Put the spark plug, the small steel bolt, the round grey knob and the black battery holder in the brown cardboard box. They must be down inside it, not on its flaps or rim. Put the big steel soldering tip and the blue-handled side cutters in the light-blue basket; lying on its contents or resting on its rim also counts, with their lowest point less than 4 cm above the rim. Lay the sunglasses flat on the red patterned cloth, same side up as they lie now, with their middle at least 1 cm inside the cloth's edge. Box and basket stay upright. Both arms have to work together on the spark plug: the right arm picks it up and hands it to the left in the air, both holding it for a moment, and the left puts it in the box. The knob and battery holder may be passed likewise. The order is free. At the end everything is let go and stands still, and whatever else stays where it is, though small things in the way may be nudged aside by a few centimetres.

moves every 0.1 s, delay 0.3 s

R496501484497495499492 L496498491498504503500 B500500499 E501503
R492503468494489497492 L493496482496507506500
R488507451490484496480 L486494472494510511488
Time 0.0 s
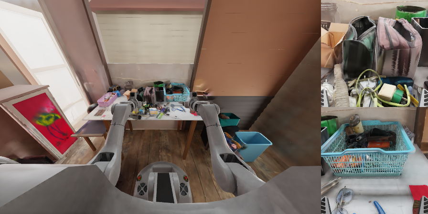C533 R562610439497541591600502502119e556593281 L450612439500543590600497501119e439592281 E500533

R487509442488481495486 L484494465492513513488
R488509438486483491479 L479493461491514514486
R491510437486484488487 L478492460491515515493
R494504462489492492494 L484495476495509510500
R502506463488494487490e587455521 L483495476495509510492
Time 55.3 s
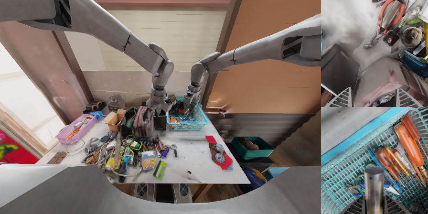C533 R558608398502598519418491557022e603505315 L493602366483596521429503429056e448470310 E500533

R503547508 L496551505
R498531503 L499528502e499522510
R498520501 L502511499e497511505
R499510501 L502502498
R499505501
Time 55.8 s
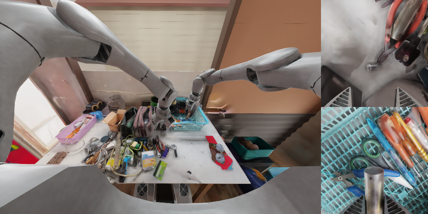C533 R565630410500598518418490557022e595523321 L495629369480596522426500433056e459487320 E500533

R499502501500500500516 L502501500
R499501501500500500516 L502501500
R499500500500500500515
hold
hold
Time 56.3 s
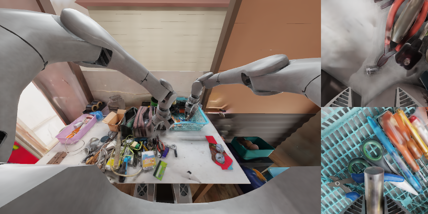C533 R565634410500598517418490557022e593527321 L495631369481596521426500433056e459489321 E500533

hold
hold
R500485498 L503510497500501500488
R500470496 L506521494500502500488
R500451494 L503525495500501500493
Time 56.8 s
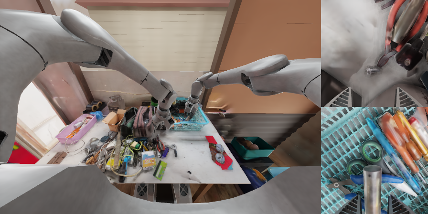C533 R564635410500599517418490557035e593526321 L495631369481596521426500433056e459490321 E500533

R500442493 L498524499
R500437493 L497518502
R500438493 L497513502
R499449495 L498508501
R499461496 L499505500
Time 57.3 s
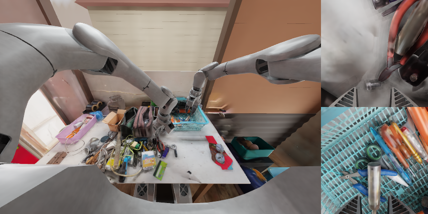C533 R565617406500599517418491556035e598515319 L497639368481596521425500434043e461495323 E500533

R499480497 L499503500
R499492499
R499498499
R498499499
R498499499
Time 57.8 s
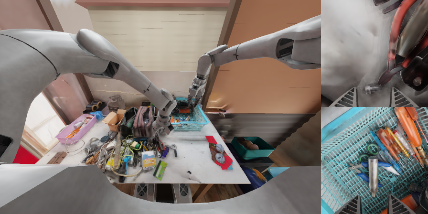C533 R565598404500598518418490557035e602505316 L496642369481596521425500434043e461497323 E500533

R498499499
hold
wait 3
L500500500500501500460
L500500500500501500460
L500499500500500500476
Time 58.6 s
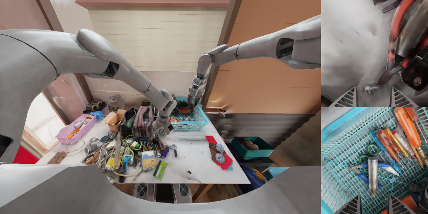C533 R565598404500598517418490557035e602505316 L496642369481596521425500434043e461497323 E500533

L500499500500500500482
L500499500500500500482
L500499500500500500482
L504482496
L507464492
L508445490500497499490
L506435489499495498490
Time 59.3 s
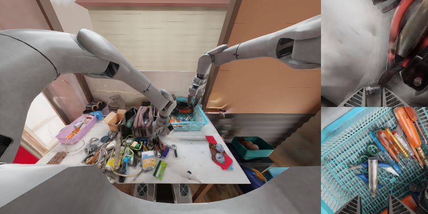C533 R564598404500598517418490557035e602505316 L496642368481596522424500435019e460496323 E500533

L496431493500494497490
L486431497500492496490
L466441506500489494490e448469478
L451452513500487492490e438478477
L439472518499487492490
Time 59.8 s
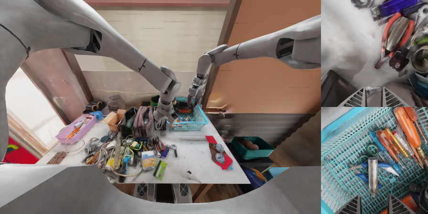C533 R564598404500598517418490557035e602505316 L498614363483597519428501431019e453479316 E500533

L436484521499487492490
L435492523500488492490
L436494525500488492490
L435496524500488492490
L434497525500487492490
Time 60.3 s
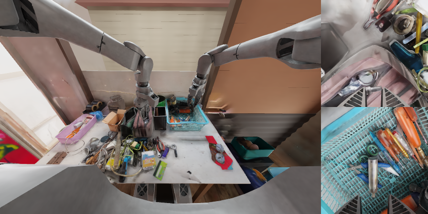C533 R564598404500598517418490557035e602505316 L472599370491598515444507417019e426472306 E500533

L434498525500487492490
L434499525500488493490
L435508524499488493490
L435518523499488493490
L444536521499490494490
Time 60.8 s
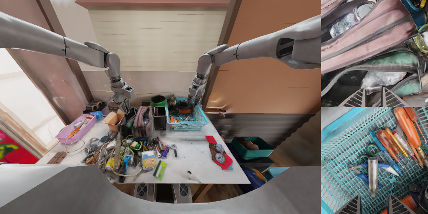C533 R564598404500598517418490557035e602505316 L439598382501599514464513408019e407479298 E500533

L455548520498491494490
L473562516498493495490
L486571513499496498490
L498562506
L504550502
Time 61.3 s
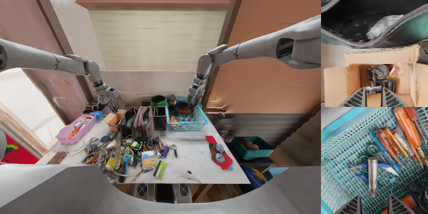C533 R564598404500598517418490557035e602505316 L413608394508599515480516403019e404491302 E500533

L505531501
L504520500
L504510501
L503506501
L503502501500499499514
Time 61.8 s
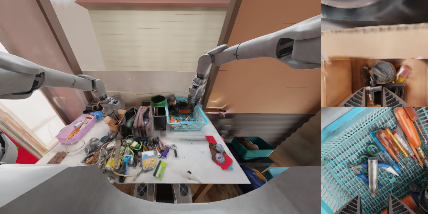C533 R564598404500598517418490557035e602505316 L410634398509599514484515403019e410507313 E500533

L503501501500499499514
L502500501500500499513
hold
hold
hold
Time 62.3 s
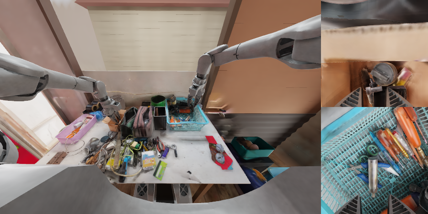C533 R564598404500598517418490557035e602505316 L410636398509599514484515402029e411508314 E500533

hold
hold
L498483497
L496466495
L492446495
L489435494
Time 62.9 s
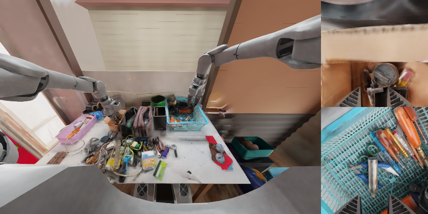C533 R564598404500598517418490557035e602505316 L411635398510599514484515402031e410507313 E500533

L489430495501499501519
L489430495501499501519
L491443497501500501531
L493456498501500500522
L495477499501500500512
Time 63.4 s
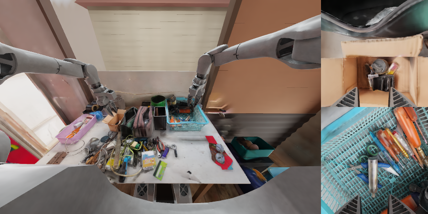C533 R564598404500598517418490557035e602505316 L409609394511599513484514402043e404494304 E500533

L497490501
L498498500
hold
hold
hold
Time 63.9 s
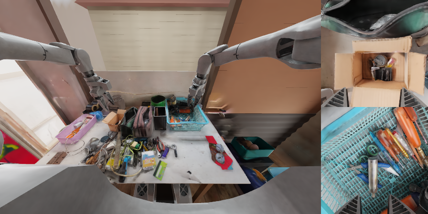C533 R564598404500598517418490557035e602505316 L407594393511598514485515402069e403488300 E500533

hold
hold
hold
hold
hold
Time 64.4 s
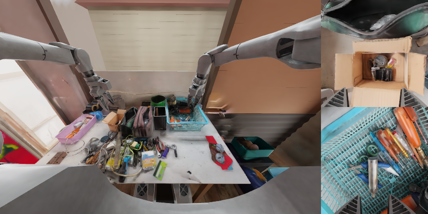C533 R564598404500598517418490557035e602505316 L407594393511598514484515402069e403488299 E500533

hold
hold
hold
hold
hold
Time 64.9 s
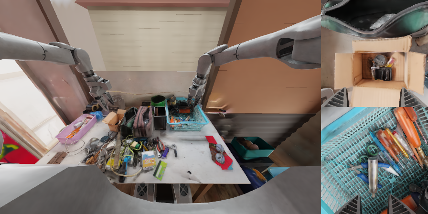C533 R564598404500598517418490557035e602505316 L407594393511598514484515402069e403488299 E500533

done
